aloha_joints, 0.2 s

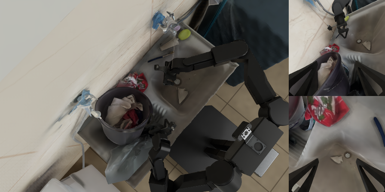R joints -91 22 103 -76 -108 -17 59, 550 -50 290, 12 28 -95, 55 -82 -18, 99. L joints 38 -46 -11 117 57 -42 -64, 418 186 437, 62 -63 -47, -76 -33 -56, 99. Camera 414 296 1615, 12 -13 -99, -75 -66 -1
[0.658, -0.808, -0.200, 2.035, 0.997, -0.737, -1.120, 0.99, -1.584, 0.378, 1.791, -1.333, -1.887, -0.300, 1.036, 0.99]

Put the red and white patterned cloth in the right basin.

[0.658, -0.808, -0.200, 2.035, 0.997, -0.737, -1.120, 0.99, -1.578, 0.333, 1.773, -1.239, -1.850, -0.201, 0.998, 1.00]
